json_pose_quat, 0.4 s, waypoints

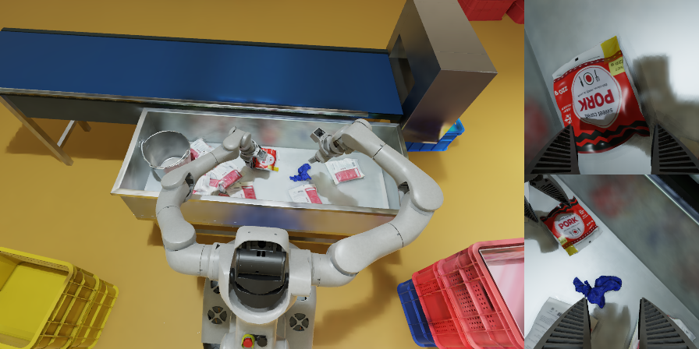R 582 -212 232, 42 14 -90, 70 -68 22, 65. L 667 78 54, 34 -15 -93, -85 38 -37, 99. Camera -193 -10 1285, 53 3 -85, 8 -100 1
{"right": {"position": [0.582, -0.212, 0.232], "rotation": [0.021, 0.889, 0.398, 0.226], "gripper": 0.065}, "left": {"position": [0.667, 0.078, 0.054], "rotation": [0.105, -0.534, 0.823, -0.160], "gripper": 0.099}}

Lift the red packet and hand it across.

{"right": {"rotation": [0.021, 0.889, 0.397, 0.227]}, "left": {"position": [0.670, 0.071, 0.043], "rotation": [0.154, -0.558, 0.787, -0.215], "gripper": 0.066}}
